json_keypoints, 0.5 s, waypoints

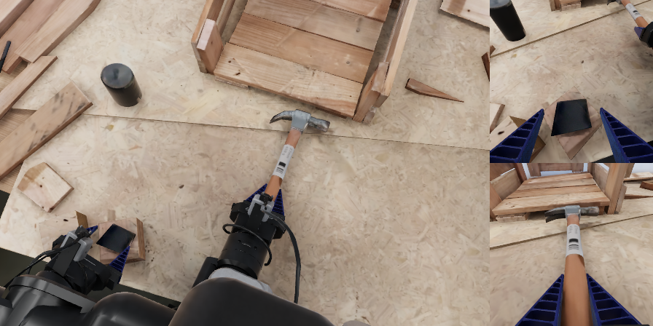R 368 23 46, 92 -1 -40, -1 -100 0, 32. L 135 293 131, 76 -13 -64, -17 -99 0, 79. Camera 149 4 1120, 23 9 -97, 36 -93 0
{"right": {"points": [257.8, 24.1, 94.4, 368.1, 49.0, 46.4, 367.5, -3.3, 46.4]}, "left": {"points": [43.9, 309.2, 206.9, 126.5, 244.6, 130.5, 143.5, 342.1, 130.5]}}

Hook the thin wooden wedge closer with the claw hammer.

{"right": {"points": [259.7, 26.6, 98.2, 370.4, 35.0, 51.6, 370.1, 15.0, 51.6]}, "left": {"points": [43.9, 309.3, 207.9, 126.3, 244.4, 131.1, 143.8, 342.8, 131.7]}}
